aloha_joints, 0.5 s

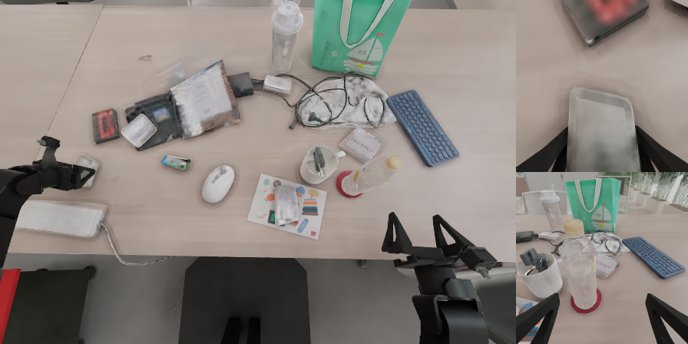R joints 23 19 -26 -118 -29 10 28, 336 -383 191, 97 -4 -26, -5 -100 0, 88. L joints 24 -42 -13 55 39 -25 -50, 484 489 25, 46 -8 -88, -18 -98 -1, 61. Camera 304 -64 625, 29 1 -96, 1 -100 -1
[0.410, -0.737, -0.223, 0.961, 0.677, -0.441, -0.873, 0.61, 0.399, 0.331, -0.462, -2.061, -0.509, 0.167, 0.486, 0.88]

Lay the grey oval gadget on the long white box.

[0.395, -0.769, -0.185, 1.082, 0.741, -0.410, -0.987, 0.54, 0.399, 0.331, -0.462, -2.061, -0.509, 0.167, 0.486, 0.88]
